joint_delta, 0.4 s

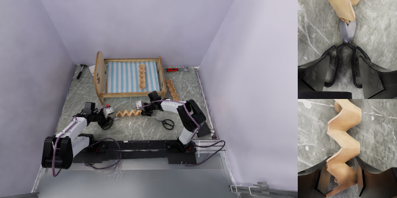R joints 36 98 49 -10 -35 -57, 248 -33 25, -1 71 -70, 98 16 15, 42. L joints -3 57 18 -25 36 48, 183 217 19, 33 -61 -72, -87 -49 1, 57. Camera -193 -20 974, 51 -5 -86, 0 -100 6

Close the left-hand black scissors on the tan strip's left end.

R459488509452483457497 L561536525442550632501
